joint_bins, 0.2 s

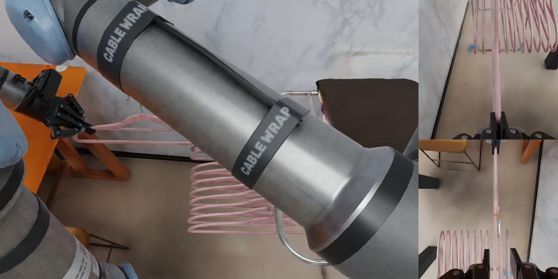R joints -34 -120 -55 -95 90 -39, 506 203 300, 0 0 -100, 100 7 0, 26. L joints -49 -105 -109 -83 59 134, 497 375 109, 4 -64 -76, -100 -7 0, 7. Camera 74 30 761, 54 5 -84, 8 -100 0

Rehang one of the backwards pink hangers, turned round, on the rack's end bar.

127 128 120 136 128 127 75 128 128 128 128 128 128 0
